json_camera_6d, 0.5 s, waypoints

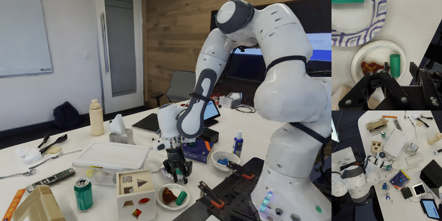R 67 311 847, 20 96 17, 83 -8 -56, 47. Camera 661, 2 -94 -34
{"arm": {"position": [0.067, 0.311, 0.847], "rotation": [0.522, -0.256, 0.814, 0.828, -0.076, -0.556], "gripper": 0.047}}

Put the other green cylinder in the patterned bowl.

{"arm": {"position": [0.067, 0.331, 0.844], "rotation": [0.477, -0.246, 0.844, 0.852, -0.108, -0.513], "gripper": 0.047}}
